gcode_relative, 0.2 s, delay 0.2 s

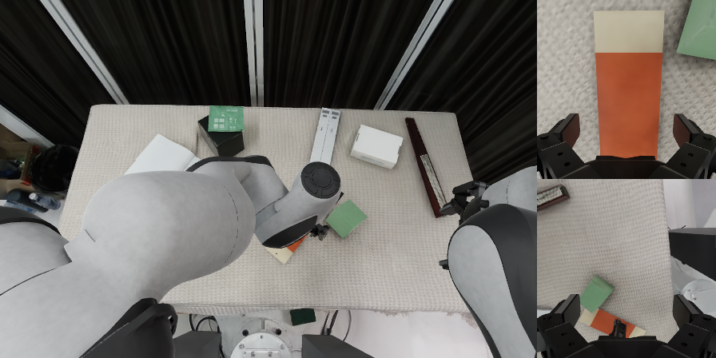R 322 -314 323, 0 0 -100, -98 18 0, 85. L 407 -91 42, 1 0 -100, -62 -79 -1, 85. Camera 215 -2 854, 36 0 -93, 3 -100 2

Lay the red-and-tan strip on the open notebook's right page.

T2 G91 G1 X-0.5 Y0.3 Z-4.3
